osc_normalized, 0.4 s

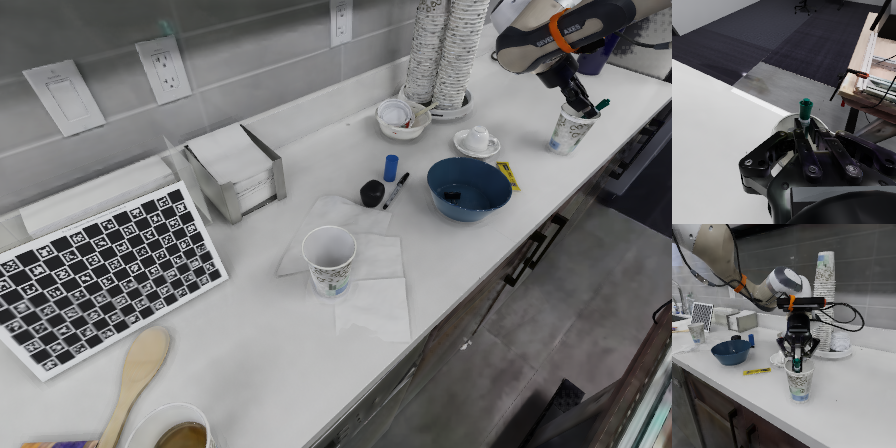R 469 -374 119, -69 -40 -60, -50 86 0, 16. Camera 267 607 556, 52 -44 -73, -64 -77 1

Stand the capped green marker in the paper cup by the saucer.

[0.000, 0.000, 0.000, 0.000, 0.000, 0.000, 1.00]
